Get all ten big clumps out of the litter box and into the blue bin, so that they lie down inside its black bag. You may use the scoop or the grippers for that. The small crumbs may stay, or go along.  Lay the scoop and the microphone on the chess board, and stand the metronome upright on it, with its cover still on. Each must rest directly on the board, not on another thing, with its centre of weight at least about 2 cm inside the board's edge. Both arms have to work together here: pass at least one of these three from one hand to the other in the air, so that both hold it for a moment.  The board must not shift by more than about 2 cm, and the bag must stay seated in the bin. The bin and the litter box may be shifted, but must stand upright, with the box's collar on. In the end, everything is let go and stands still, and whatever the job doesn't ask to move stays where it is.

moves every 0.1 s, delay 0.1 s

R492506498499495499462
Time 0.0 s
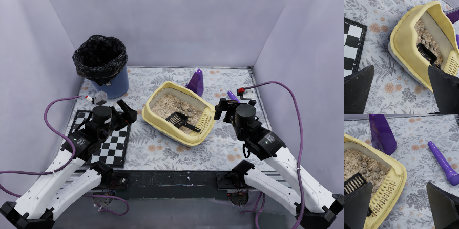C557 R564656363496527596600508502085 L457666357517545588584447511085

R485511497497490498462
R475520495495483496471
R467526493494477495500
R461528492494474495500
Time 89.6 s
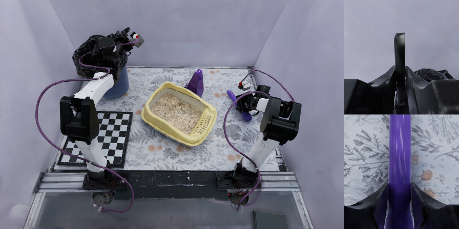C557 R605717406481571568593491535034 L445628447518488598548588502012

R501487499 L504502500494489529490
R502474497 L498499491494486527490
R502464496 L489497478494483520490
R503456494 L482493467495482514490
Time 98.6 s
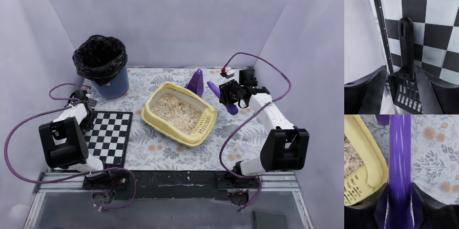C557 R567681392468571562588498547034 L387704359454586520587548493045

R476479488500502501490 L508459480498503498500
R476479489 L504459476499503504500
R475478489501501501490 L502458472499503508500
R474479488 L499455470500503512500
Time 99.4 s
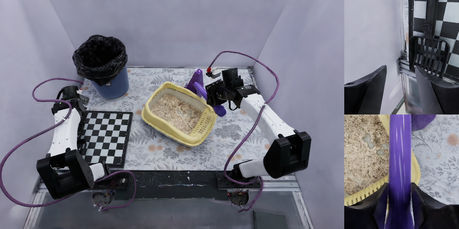C557 R549676385464572559586500551034 L387681346442578523580560495045

R476480489 L500457473499504514500
R475480490502502501490 L500456472499504514500
R475481490502502501490 L500456471499503514500
R476482490 L500458472499503514500
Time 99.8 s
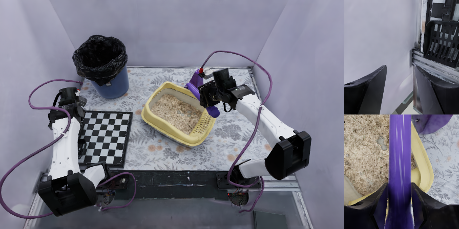C557 R541673382462572559585501553034 L387670339434570525572570495045

R475485490501502501490 L500457471500502514500
R475487490 L499457470499502514500
R476489491500503501490 L499459471499502513500
R475491491 L499458471499502513500
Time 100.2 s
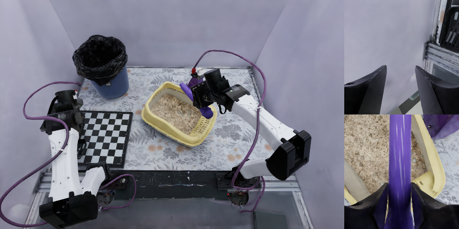C557 R531669378459570558583502555034 L386657330424559528561579498045

R475492492500503500490 L500458470499501513500
R475491493 L500459472499501513500
R474491492500502500490 L499459471499501513500
R473491492 L499459470499500513500
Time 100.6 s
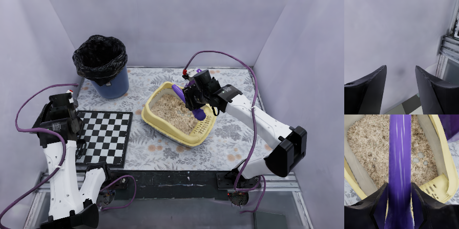C557 R523669375458571557582503557034 L386646324418550529552585500045

R476491492500503500490 L499461472499500513500
R472492491501503501490 L499459472501499513500
R470493490501502501490 L498459474500499514500
R477493493501503500490 L498467479500499511500
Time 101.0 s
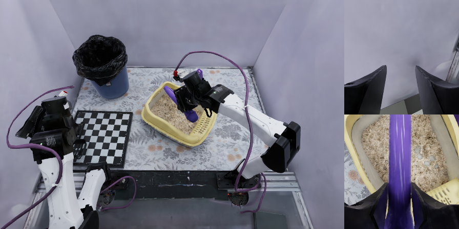C557 R513668371456571555581504559034 L386633315412537529540592505045

R472493492501502500490 L499471483502500509500
R470492492501503501490 L500475488503501507500
R463493489 L500481494503502505500
R459495486501502501490 L501485497503502504500
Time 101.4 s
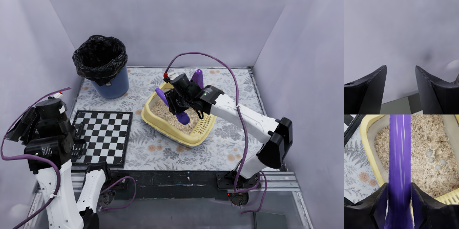C557 R504667368454571554580505560034 L386628310409531529534594506045

R465496488 L501491499502502503500
R466497489501502501490 L501493500501502502500
R466497490 L500494500
R467496491502502501490 L500494499
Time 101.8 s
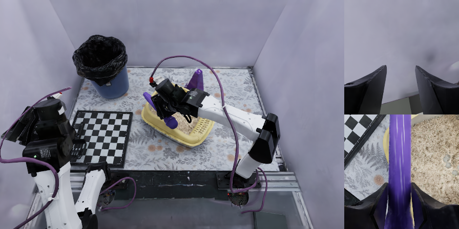C557 R490668363452571552578507563034 L386626310409528529532595507045

R465497489 L501495500
R464499488501502501490 L501496501
R467498490 L501498501
R466501489501502501490
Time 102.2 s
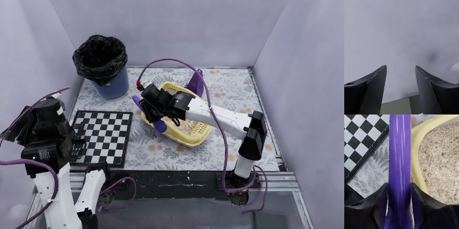C557 R479669359450571550576508564034 L386624310409527530531595507045

R466503489501502501490
R464504487
R461505486502501501490
R462507486502501501490
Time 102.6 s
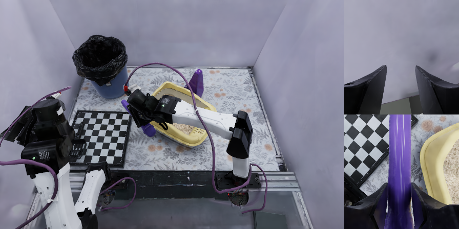C557 R465672354447570548574510566034 L386624310409527530531595507045

R463508487501501501490
R463510488501501501490
R462511488501501502490
R468511488
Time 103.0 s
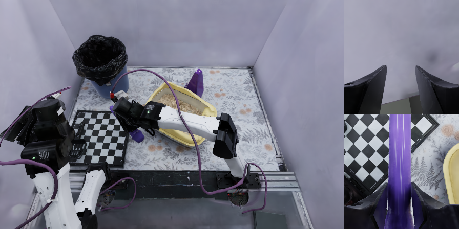C557 R452677349445570545572512569034 L386624310409527530531595507045

R469514488502502501490
R468515488502501502490
R471513490502502502490
R470517490502501503490
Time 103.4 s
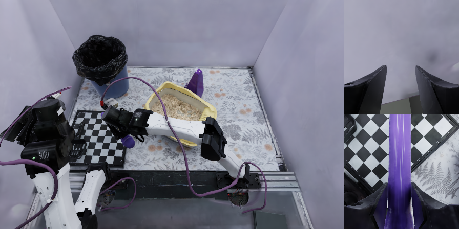C557 R444683345444571543570513570034 L386624310409527530531595507045

R469519491502501504490
R471516492502501504490
R471520492502501505490
R471522492502501505490
